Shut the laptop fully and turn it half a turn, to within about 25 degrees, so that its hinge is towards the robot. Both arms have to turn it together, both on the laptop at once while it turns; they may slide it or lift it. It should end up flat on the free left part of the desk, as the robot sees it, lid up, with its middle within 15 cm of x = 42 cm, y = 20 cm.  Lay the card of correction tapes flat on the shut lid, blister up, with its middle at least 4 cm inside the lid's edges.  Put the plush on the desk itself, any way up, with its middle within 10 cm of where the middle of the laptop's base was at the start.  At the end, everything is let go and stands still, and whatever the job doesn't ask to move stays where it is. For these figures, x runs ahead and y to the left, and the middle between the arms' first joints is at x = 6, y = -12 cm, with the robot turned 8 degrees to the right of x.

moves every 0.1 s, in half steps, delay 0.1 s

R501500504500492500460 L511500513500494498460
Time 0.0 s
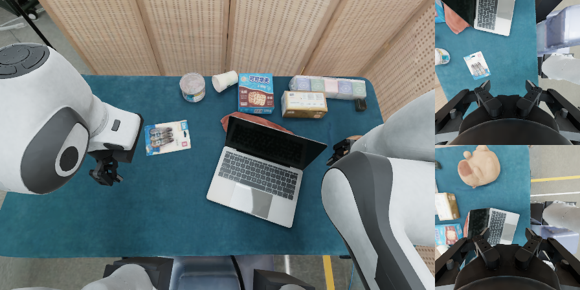C568 R568635281500600498490498401085e555548165 L445636295502600496486496401085e430547182

R504500509500486500460 L522500526501486494460
R508498518498482501460 L541502543502482492460
R510498525498480501460 L550502548502482492460
R509496529498482501460 L558502548500484494460
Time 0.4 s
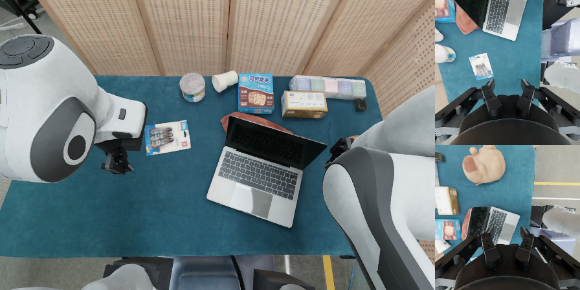C568 R569634284500600497504497400048e556547168 L453637303507600498500498400051e431545189

R508496527500484500460 L557500543500486494460
R508496525500484500460 L557502543500486494460
R510498525500486500467 L558502541501486494463
R510498527498486500477 L558504540500488494471
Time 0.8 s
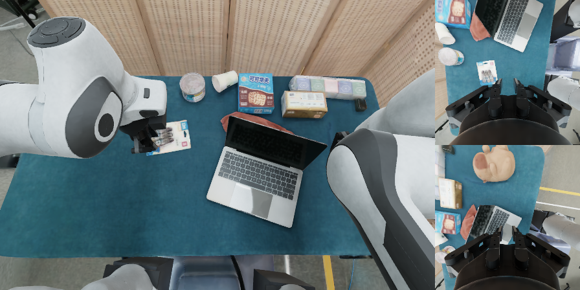C568 R571634289500600497516497401009e558544175 L465637312512599499510498400015e433542199

R509498529498486500487 L560504540500488494480
R508498527498488501500 L558504540499488496489
R508498525500488502500 L560504538499488496500
R508498525500486502500 L561504536500488494500
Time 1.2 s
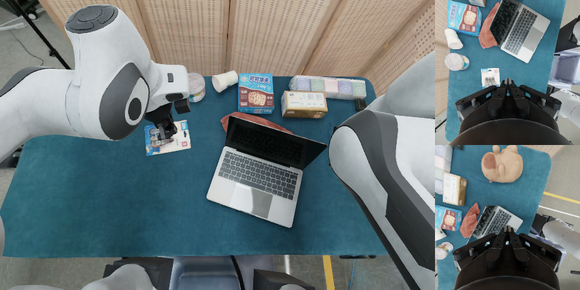C568 R572634294499600496524496403001e559543180 L476638319515599500517497402001e435541208

R506498526500486500500 L560506538500488494500
R507500529498488500499 L559508538499488496500
R508500527498488500499 L563508537499488496499
R508500527500488502499 L563508535500488494499
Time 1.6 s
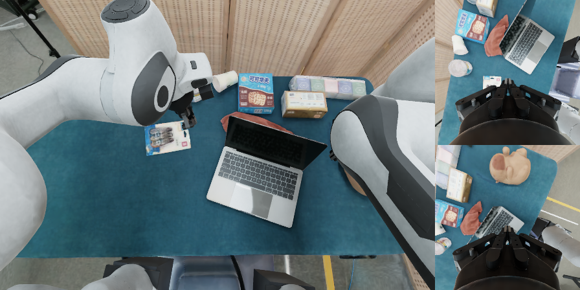C568 R573633299499600496533496406001e560542186 L488639326519598501526496404001e438540218

R508500527500488502499 L562510532500490494499
R506500526500488500499 L562512532500490494499
R503500528498488500499 L561512534500488494499
R505500528500486502499 L562512532498488493499
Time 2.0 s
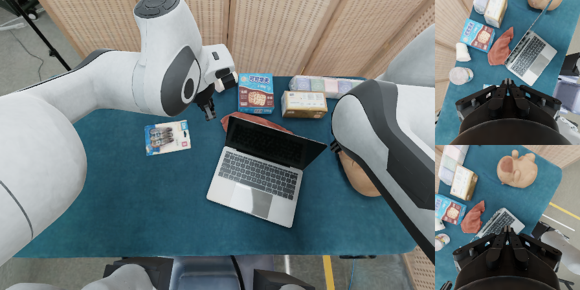C568 R574633304499600495542496409001e561541191 L501641333523597503534495406001e442541227

R507500529500486502499 L562514530497488495499
R504500517500492502499 L539508518499494498499
R500502516498494500499 L533510515500494498499
R500502515498492500499 L530508514499490496499
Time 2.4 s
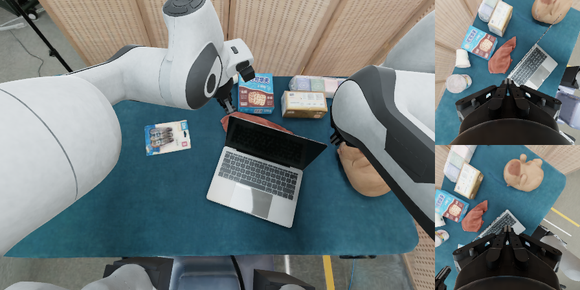C568 R575634308499600495548496413001e561540196 L509643337525597503539493408001e444543235

R504502517500492500499 L541512517499492496499
R503500511 L528510511
R502500509500496502499 L518506509500496498499
R502500509498494501499 L515504506
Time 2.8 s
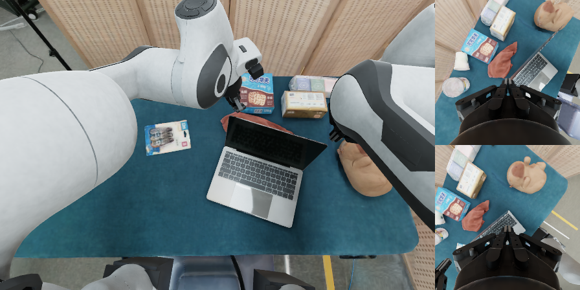C568 R576634311499600495553496415001e562540199 L516645340528596504543492410001e446545239

R501500511 L521508507499496498499
R499500510500496500499 L519508507
R499500506 L515506508499496498499
R500502506500496500499 L516504504
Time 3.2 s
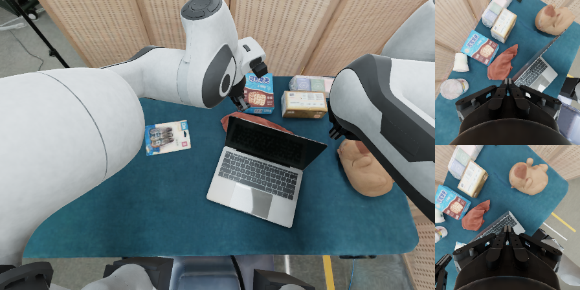C568 R576634312499600494555496416001e562540201 L518646341528596504545490411001e447545241

R502502507 L517506504500496498499
R502502509500496500499 L517506506
R500500506 L507504504
hold
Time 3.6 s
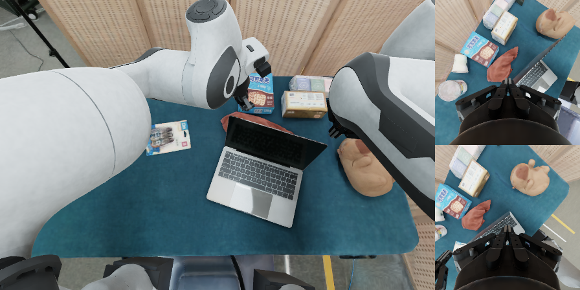C568 R576634313499600494557496418001e562540201 L521647342529595505547490412001e448546242

hold
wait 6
R500502508500496502499 L516508504499496498499
R502502515500492502499 L531514508499492496499
R502504525500486502499 L553530511498488491499
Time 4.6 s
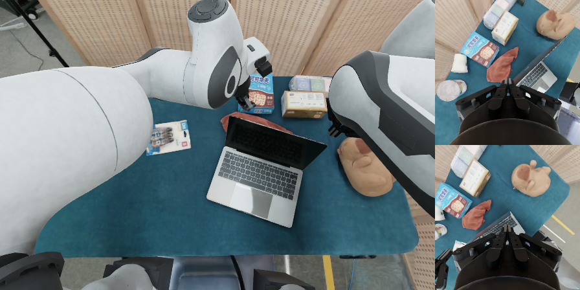C568 R576634316499600494560496420001e562540204 L525649343531595505550488414001e449547245

R499506529500482502499 L561538511496484491499
R496508532500482502499 L557544504497484489499
R497510534498480501499 L552546499497482489499
R496512534500478502499 L534544480497480489499
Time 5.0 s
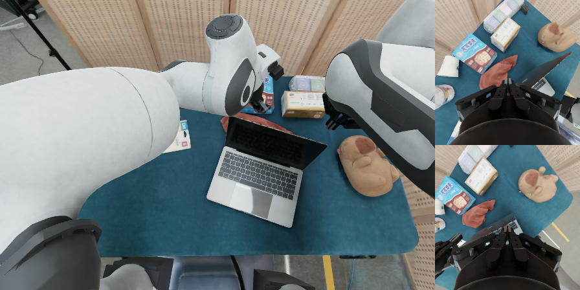C568 R576636321499600493570496429001e562541210 L535657343536593506559482421001e452550249

R492512531499478504499 L523542467496480491499
R489514526499478504499 L505512448493480494499
R489516528500476502499 L493488436493480496499
R485520525500476502499 L487476431492480498499
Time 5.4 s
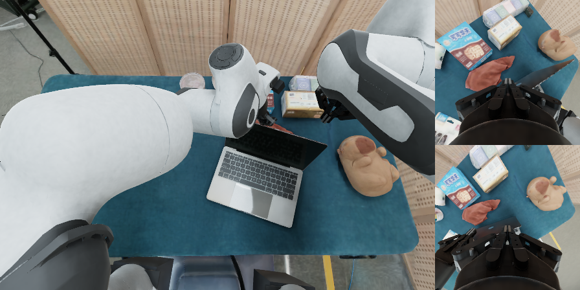C568 R574639327499600492582497442001e561542217 L537661334539592507569476432001e453549247

R482522522499476504499 L487488429490480499499
R479522517499476504499 L490504427490480499499
R479524517500476502499 L492504428492480498499
R474528512500476502499 L490508425492478498499
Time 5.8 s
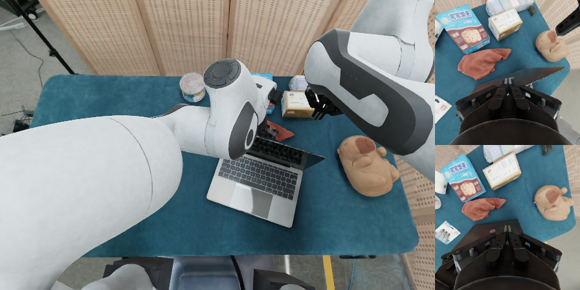C568 R569645332498600491592498460001e560544224 L535659318539592507579471447001e450544235

R473532510499474504499 L492510426492478500499
R468538504501472504499 L495516431490478499499
R465542501501472504499 L495520431490476499499
R458546494499472504499 L494528433492474500499
